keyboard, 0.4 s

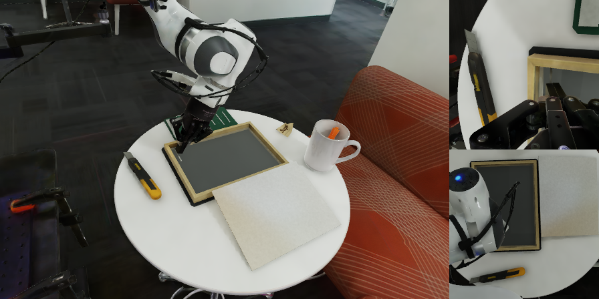R -75 523 569, -41 89 -21, 78 46 42, 3. Camera 551, 6 67 74, 100 -9 0

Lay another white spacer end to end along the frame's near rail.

> d13 r15 w52 i5 q1 l10 z14
